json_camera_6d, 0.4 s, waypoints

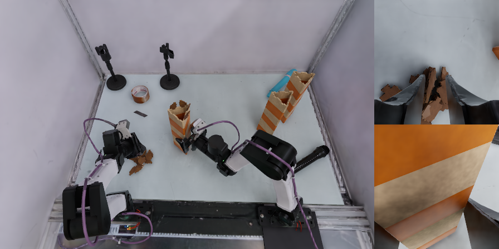R -13 38 999, -73 -54 42, 68 -63 37, 73. L -206 104 1030, 30 -26 92, 90 -23 -36, 26. Camera 963, -4 -53 -85
{"right": {"position": [-0.013, 0.038, 0.999], "rotation": [-0.063, -0.551, -0.832, 0.681, -0.633, 0.368], "gripper": 0.073}, "left": {"position": [-0.206, 0.104, 1.030], "rotation": [-0.306, -0.938, -0.164, 0.904, -0.233, -0.359], "gripper": 0.026}}

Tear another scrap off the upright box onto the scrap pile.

{"right": {"position": [-0.011, 0.044, 1.007], "rotation": [-0.104, -0.573, -0.813, 0.684, -0.634, 0.360], "gripper": 0.067}, "left": {"position": [-0.198, 0.100, 0.985], "rotation": [-0.273, -0.957, -0.100, 0.933, -0.238, -0.269], "gripper": 0.050}}
